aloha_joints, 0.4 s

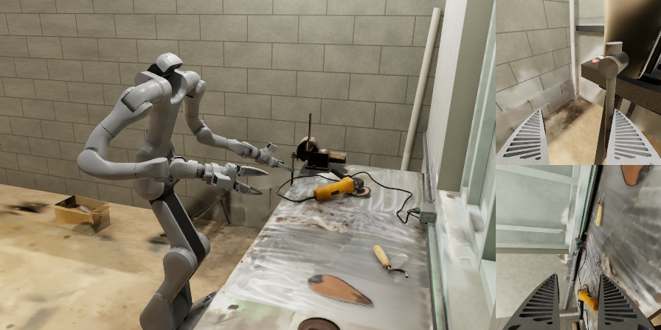R joints -111 -32 14 -137 122 -17 -20, 475 -155 254, 84 48 -26, -20 -17 -96, 73. L joints 84 17 -48 -64 -16 5 -9, 334 813 -33, 62 63 -47, 70 -72 -4, 120. Camera 956 -1673 911, -32 88 -34, 94 34 0
[1.467, 0.294, -0.831, -1.109, -0.283, 0.094, -0.160, 1.00, -1.942, -0.566, 0.250, -2.385, 2.136, -0.288, -0.343, 0.61]

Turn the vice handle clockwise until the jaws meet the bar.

[1.338, 0.384, -0.862, -0.899, -0.273, 0.026, -0.114, 1.00, -1.942, -0.566, 0.250, -2.385, 2.136, -0.288, -0.343, 0.62]
